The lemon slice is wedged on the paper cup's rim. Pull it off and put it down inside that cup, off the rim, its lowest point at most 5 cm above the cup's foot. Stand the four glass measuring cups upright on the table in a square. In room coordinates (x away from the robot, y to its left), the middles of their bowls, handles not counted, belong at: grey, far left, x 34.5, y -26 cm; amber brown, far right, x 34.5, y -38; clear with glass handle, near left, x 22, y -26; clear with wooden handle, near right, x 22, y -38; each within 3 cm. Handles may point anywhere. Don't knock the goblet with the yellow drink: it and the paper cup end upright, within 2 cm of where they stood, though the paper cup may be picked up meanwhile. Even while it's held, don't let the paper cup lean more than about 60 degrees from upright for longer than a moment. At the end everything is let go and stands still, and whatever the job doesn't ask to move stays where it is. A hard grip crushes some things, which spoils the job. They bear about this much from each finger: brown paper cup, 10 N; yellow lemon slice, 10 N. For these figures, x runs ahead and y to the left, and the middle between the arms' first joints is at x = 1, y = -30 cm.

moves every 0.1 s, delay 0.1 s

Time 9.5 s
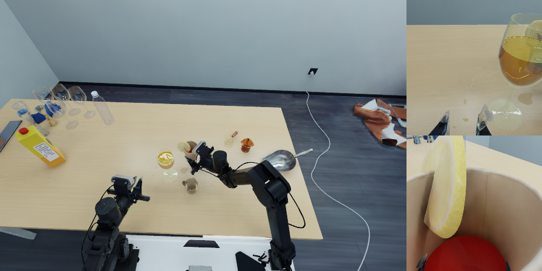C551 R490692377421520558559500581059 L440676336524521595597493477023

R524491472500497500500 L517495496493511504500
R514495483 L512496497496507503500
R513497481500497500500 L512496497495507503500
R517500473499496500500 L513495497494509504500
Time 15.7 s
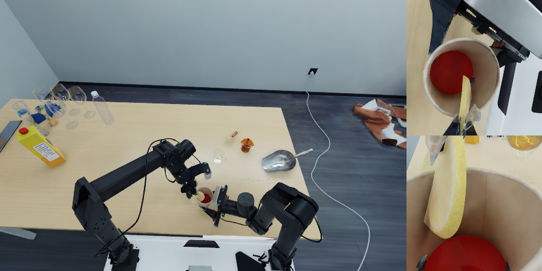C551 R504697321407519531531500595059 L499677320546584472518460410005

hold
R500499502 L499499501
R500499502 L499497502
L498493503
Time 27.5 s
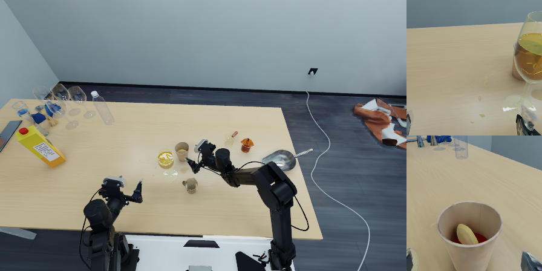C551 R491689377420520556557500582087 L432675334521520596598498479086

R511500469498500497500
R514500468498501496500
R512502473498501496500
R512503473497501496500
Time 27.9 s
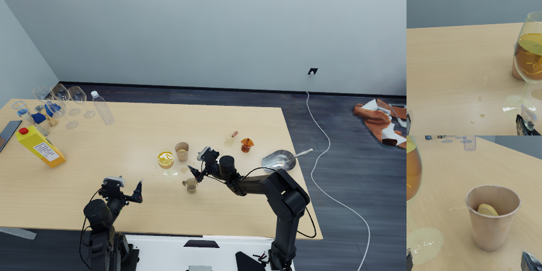C551 R495688365420524555556500583087 L432675334521520596598498479086

R514504470497501495500
R513504471497501496500
R513505471497501496500
R514507469497501495500
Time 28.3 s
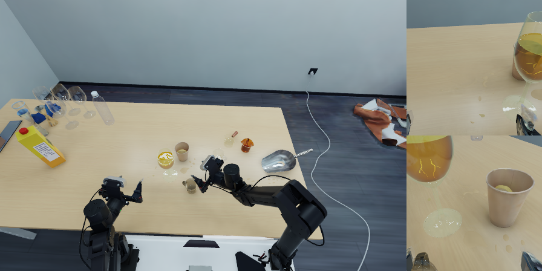C551 R499688352421530553556501583087 L432675334521520596598498479086

R513506472497501496500
R512508474498501496500
R512510475498501496500
R511509478498501496500
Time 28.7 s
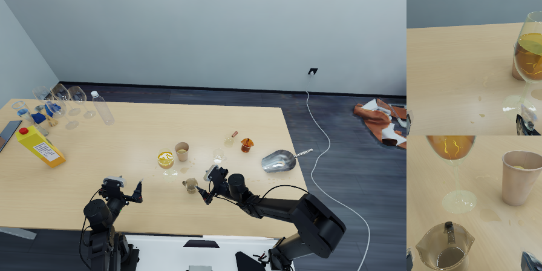C551 R504690341422535552555500583087 L432675334521520596598498479086

R509508483498501496500
R507508487498501497500
R506508490498501497500
R505507492499502497500
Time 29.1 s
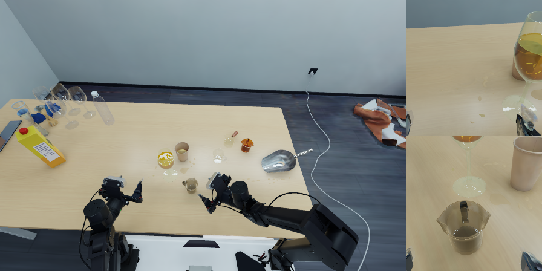C551 R507692333423538550555500584087 L432675334521520596598498479086

R505506494
R505506495
R504505495499501499500
R503505495499501499500
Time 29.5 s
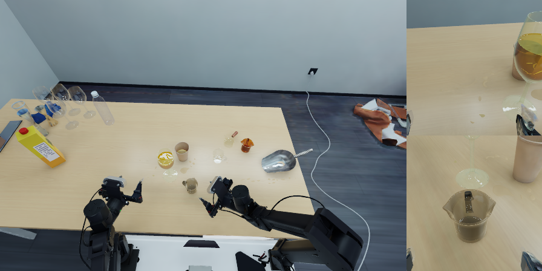C551 R508693330424540551555499584087 L432675334521520596598498479086

R503505496
R503504498
R502502501
R501502502
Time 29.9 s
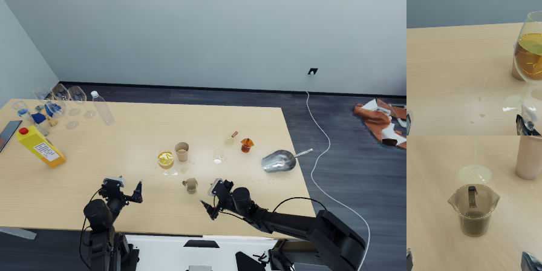C551 R509694328424541550554499584087 L432675334521520596598498479086

R501502502
R501502502
R501502502
R501502501
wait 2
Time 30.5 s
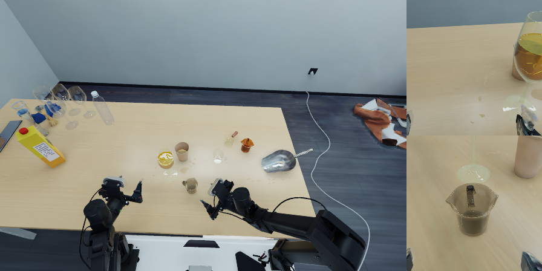C551 R509694329424541551555499583087 L432675334521520596598498479086

hold
R489508508
R479516515
R484509513
R482505514
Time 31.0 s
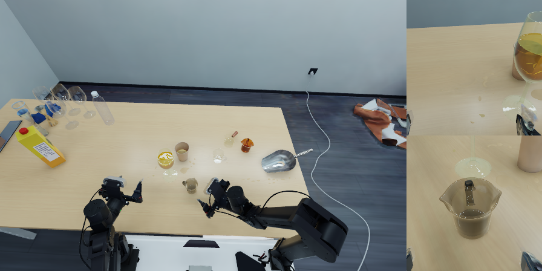C551 R505700331425543550555499583087 L432675334521520596598498479086

R477510517
R473516519
R483508512
R484506511
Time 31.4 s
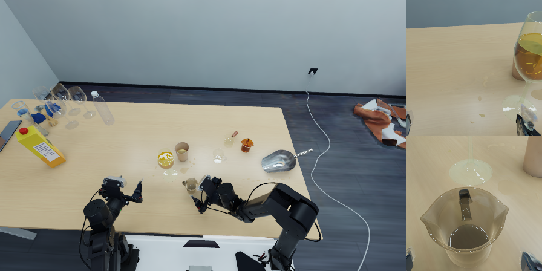C551 R498705337425543550555499583087 L432675334521520596598498479086

R480508514
R482509512
R487505508
R493501504500500500460
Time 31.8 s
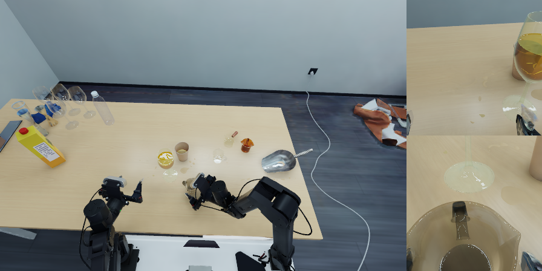C551 R492709342425542551556499583087 L432675334521520596598498479086

R497499502500500500460
R499500500500500500467
R500500500500500500486
R500499500500500500490
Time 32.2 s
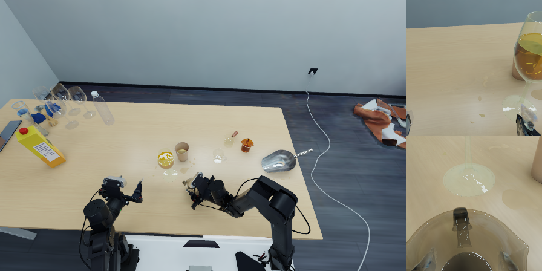C551 R490709343425542551556499583051 L432675334521520596598498479086

R500499500500500500490
R500500500500500500490
R500495500
R500490500
R499482500
R498475501
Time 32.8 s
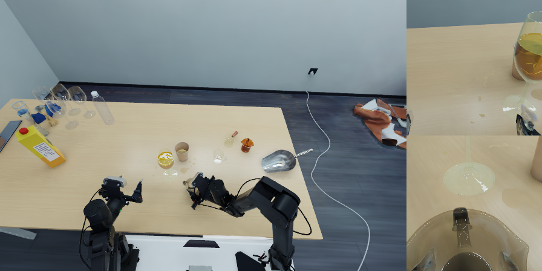C551 R491708342425544550556499583051 L432675334521520596598498479086

R498474501
R499478501
R499487500
R499493500
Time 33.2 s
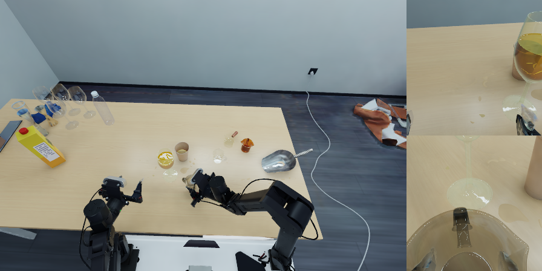C551 R490701342425543550556499583051 L432675334521520596598498479086

R499496500
R499495501
R499494501
R499494501
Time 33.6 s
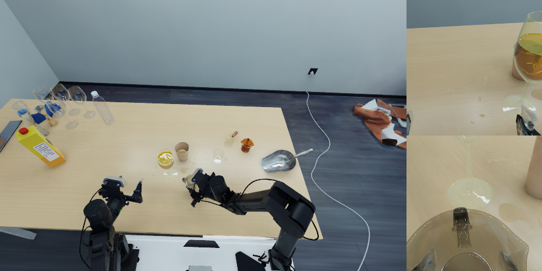C551 R491700342425544550556499583051 L432675334521520596598498479086

R499496501
R499497501
R499497501
R499498501
hold
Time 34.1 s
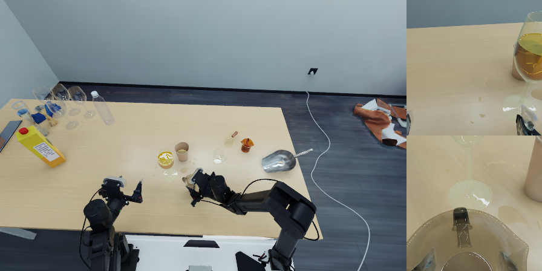C551 R490700342425543551556499583051 L432675334521520596598498479086

hold
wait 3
R500501501
R501502503500501500490
R503505510500504500490
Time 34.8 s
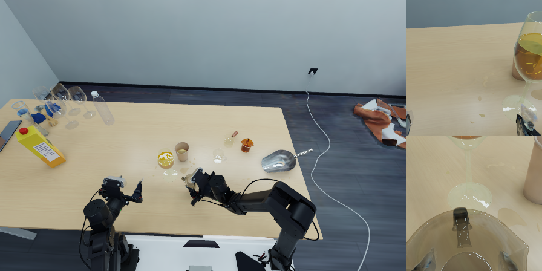C551 R490699343425542551556499583051 L432675334521520596598498479086

R505509517500507500490
R508511525500510499490
R508510528500511499490
R507510522500510500490
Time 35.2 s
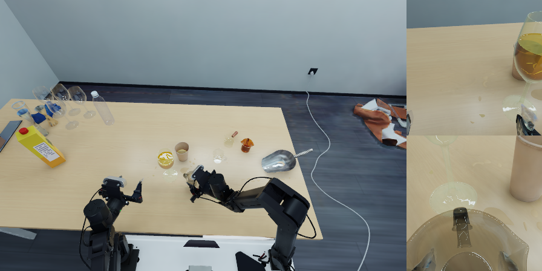C551 R491701348428542555561499580051 L432675334521520596598498479086

R506511515500508500490
R504514509499506500490
R503515508500505500490
R502514505500504500490
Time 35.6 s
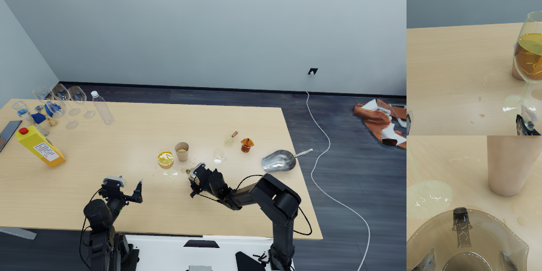C551 R493706354435542563569499573051 L432675334521520596598498479086

R502511503500504500490
R501506502
R501504501
R501503500500501500537
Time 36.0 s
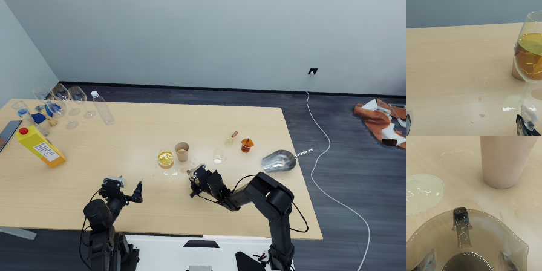C551 R494709356436542565571499570051 L432675334521520596598498479086

R501503500500501500537
R502504499499501499526
R503505498498501498507
R508501492
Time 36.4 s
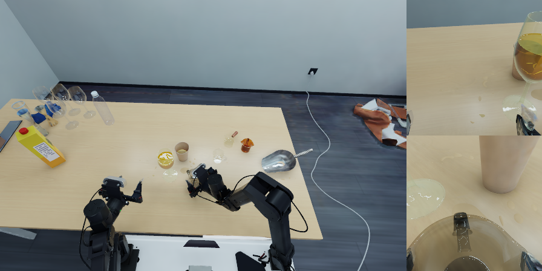C551 R493709356436540565571499570086 L432675334521520596598498479086

R513494487
R517481484
R519473482
R515469485
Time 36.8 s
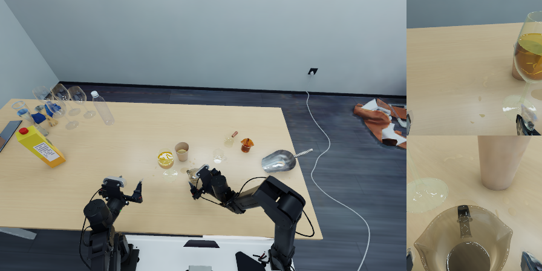C551 R498702352436541566571499570086 L432675334521520596598498479086

R511470488
R508486493498500497500
R505501496498500497500
R503508498498500497500
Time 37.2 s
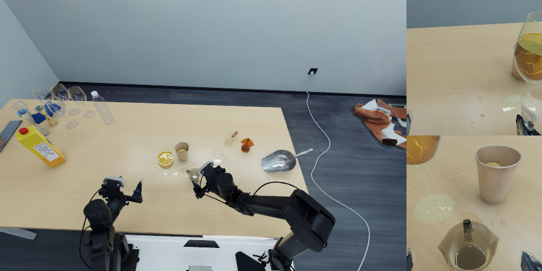C551 R501691348436540566571499570086 L432675334521520596598498479086

R502506499
R502505499
R502505499
R502504499
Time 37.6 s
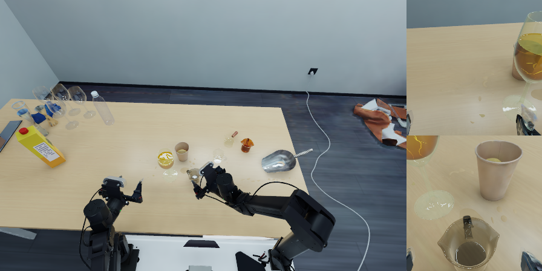C551 R501692348436541565571499570086 L432675334521520596598498479086

R501503499
R501502500
hold
hold
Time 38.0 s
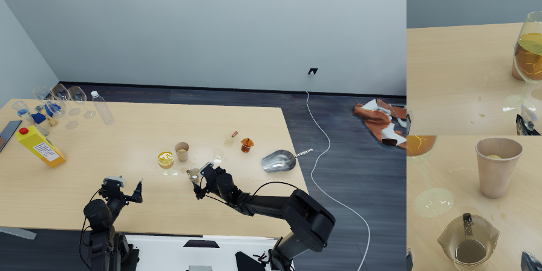C551 R501692348437542565571499570086 L432675334521520596598498479086

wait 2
R512500508500498500500
R524499515499495500500
R530498518500493500500
R528496516500491500500
R527497515500490500500
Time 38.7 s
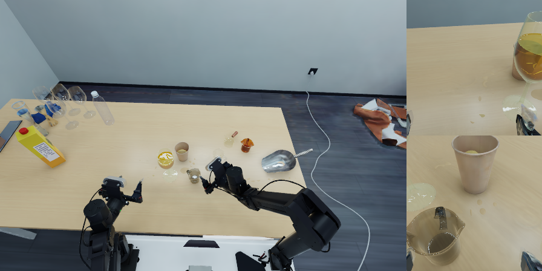C551 R511693354435543563569499572086 L432675334521520596598498479086

R527496515501490500500
R527496516501490501500
R527498516501490501500
R515499508500493500500
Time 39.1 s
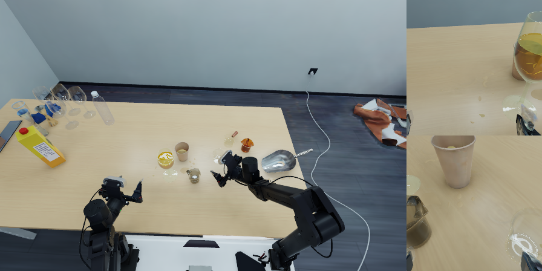C551 R523692362430543557563499578086 L432675334521520596598498479086

R515500507500492501500
R519500510500492501500
R524501512500493501500
R517500508500493501500
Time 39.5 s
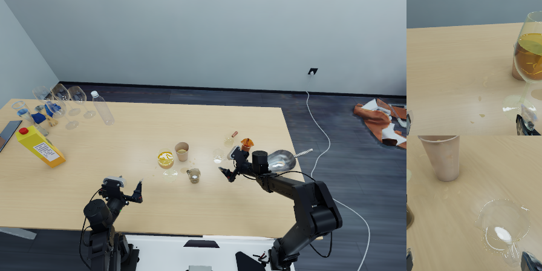C551 R533693367427543553558499581086 L432675334521520596598498479086

R511501505500493502500
R509502504500494502500
R507502503500495502500
R505501502500495502500
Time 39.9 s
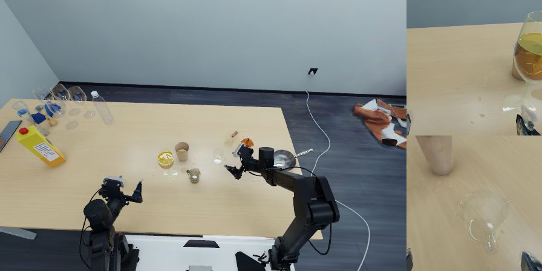C551 R538694370424543549554500584086 L432675334521520596598498479086

R504500501500496502500
R503499500499496501500
R503499501499496501500
R503500501500496502500
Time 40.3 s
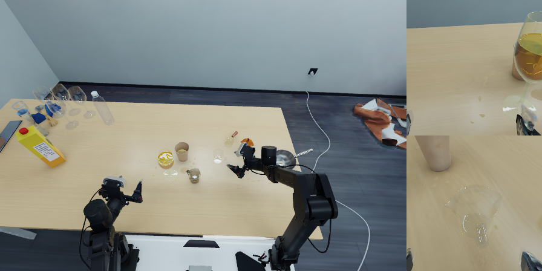C551 R541695372423543547552500586086 L432675334521520596598498479086

R502501499500497502500
R500498498500497502500
R498496498500497502500
R497497498500498502500
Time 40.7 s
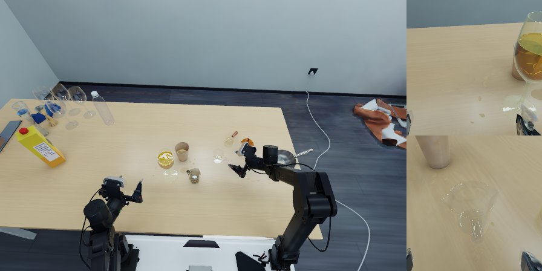C551 R542696373422543546550500586086 L432675334521520596598498479086

R497498498
R498498498
R498498498
R498499499
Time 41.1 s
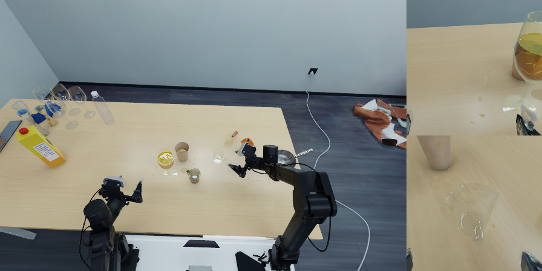C551 R542695372421542545549500587086 L432675334521520596598498479086

hold
hold
R490507507499501500500
R481515513499503500500
R475519519500504499500
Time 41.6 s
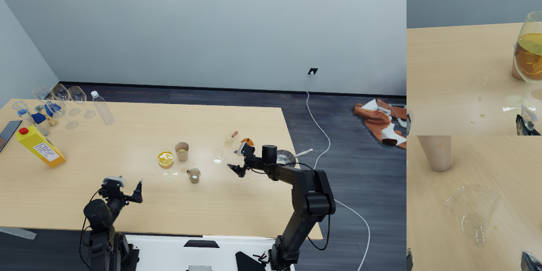C551 R540697373420541544549501587086 L432675334521520596598498479086

R475518522501505499500
R478515521502505499500
R481513519502504500500
R483512518501503500500
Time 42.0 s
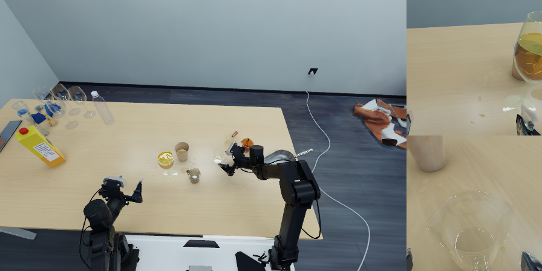C551 R530705379422542546551502586086 L432675334521520596598498479086

R487509514501503499500
R490506511
R496502508501502499460
R500500505501502499460
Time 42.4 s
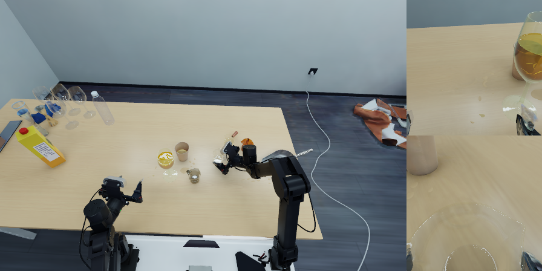C551 R525708383422542547552502585086 L432675334521520596598498479086

R501500504501502499468
R501500504501502499487
R501499503501502499490
R501500503501502499490
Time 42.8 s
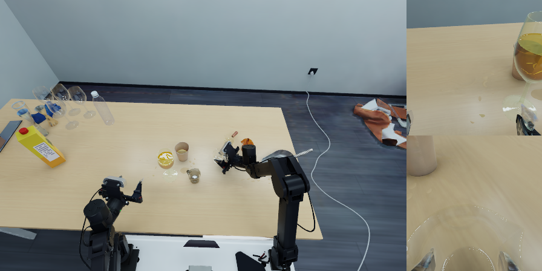C551 R524709383422542547552501585051 L432675334521520596598498479086

R501500503501501499490
R501495502
R501491501
R500483500
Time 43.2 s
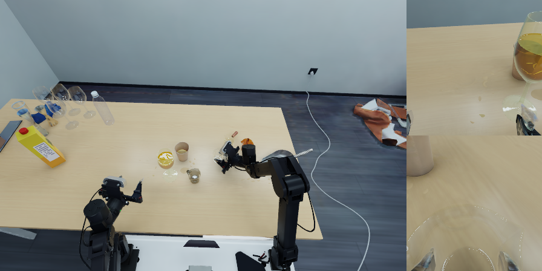C551 R525709384423542548554501584051 L432675334521520596598498479086

R500474501
R499472501
R499475500
R500485499
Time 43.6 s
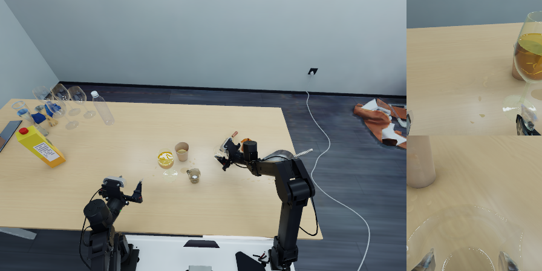C551 R525702384424542549554501584051 L432675334521520596598498479086

R499492499
R499496500
R499496500
R499495500
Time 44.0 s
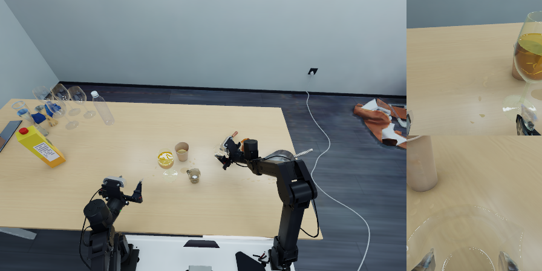C551 R525699384424543548554501584051 L432675334521520596598498479086

R499495500
R499496500
R499497500
R499498500
R499498500
R499498500
hold
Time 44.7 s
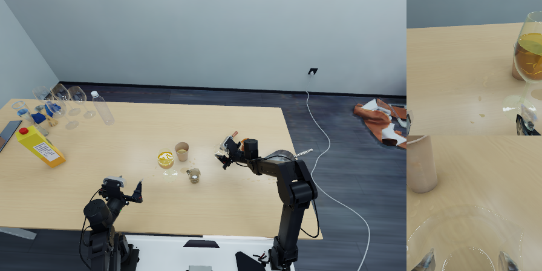C551 R525699384424542549554501584051 L432675334521520596598498479086

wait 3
R496501486
R491502473
R489502466
R491502467
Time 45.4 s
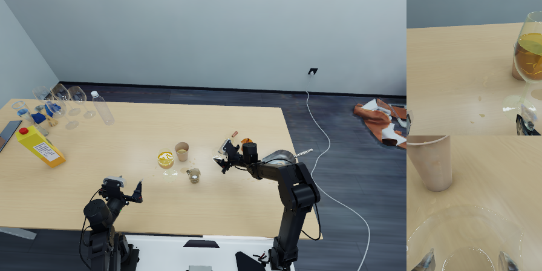C551 R522699377422542547551500586051 L432675334521520596598498479086

R492501469500504500490
R491502469500504500490
R491503469500503500490
R491504469
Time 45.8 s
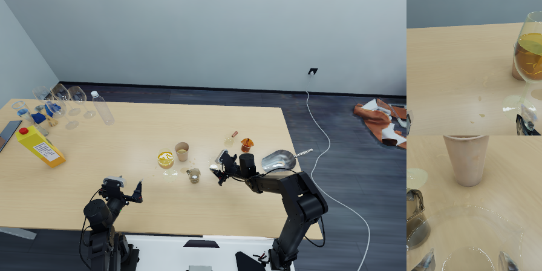C551 R517699363422542547552500586051 L432675334521520596598498479086

R489505469500503500490
R488505470500503500490
R488505471500503500490
R486505472500504500490
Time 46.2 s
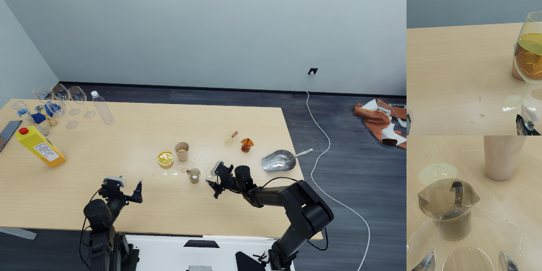C551 R512700349422542546551500586051 L432675334521520596598498479086

R484505472500504500490
R484505473500504500490
R483504476500504500490
R481504476500504500490
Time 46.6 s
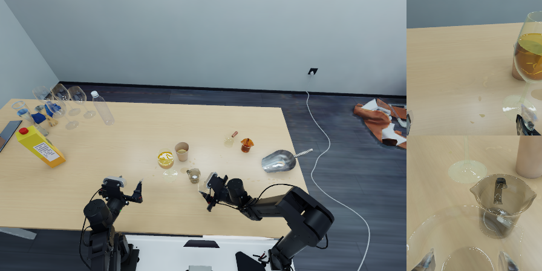C551 R505701338422542546551500586051 L432675334521520596598498479086

R480504477500504500490
R481507480500504500490
R483511483500505500490
R490513491500505500490
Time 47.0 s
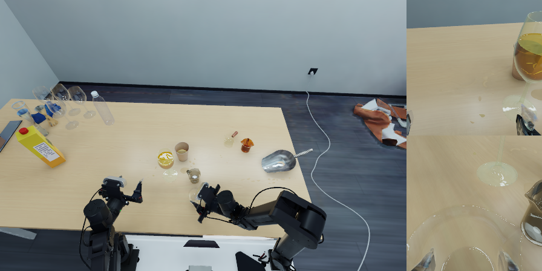C551 R495703326422542546550499586051 L432675334521520596598498479086

R496513497500505500490
R500512502500505500490
R502511503501504500490
R503508504501503500490
